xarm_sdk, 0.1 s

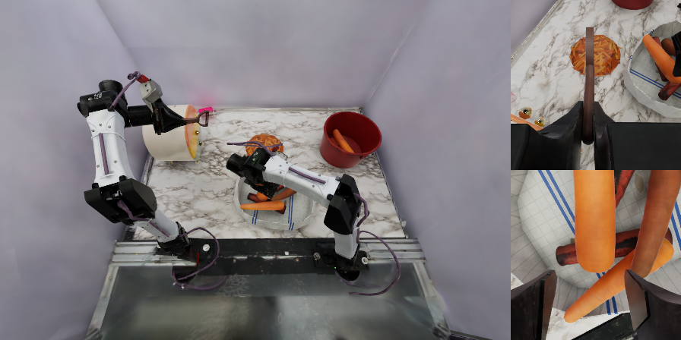R 224 8 132, 40 -22 -89, -50 -87 -1, 68. L 344 288 352, 47 -84 -26, -87 -48 -2, 10. Camera -110 16 853, 49 3 -87, 7 -100 0
right.set_servo_cartesian([223.9, 8.2, 131.6, -179.4, -27.0, -30.1])
right.set_gripper_position(638)
left.set_servo_cartesian([343.7, 287.9, 352.2, -176.1, -74.6, -64.7])
left.set_gripper_position(92)

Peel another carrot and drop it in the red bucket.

right.set_servo_cartesian([223.1, 4.4, 131.6, -180.6, -28.1, -29.3])
right.set_gripper_position(647)
left.set_servo_cartesian([343.8, 288.0, 352.0, -176.3, -74.6, -64.6])
left.set_gripper_position(0)
